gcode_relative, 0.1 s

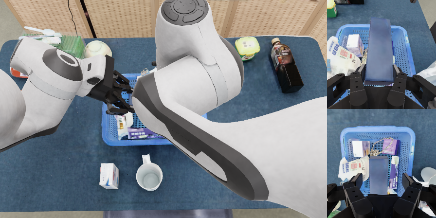R 420 -20 272, 13 0 -99, -99 -1 -13, 71. L 440 99 195, -2 -69 -72, -100 1 2, 47. Camera 100 18 846, 43 -1 -90, -3 -100 0

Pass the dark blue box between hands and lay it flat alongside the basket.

T1 G91 G1 X0.0 Y0.0 Z0.0 A0.0 B0.0 C0.0 S71.5
T2 G91 G1 X0.2 Y0.5 Z-0.1 A0.0 B0.0 C0.0 S7.1
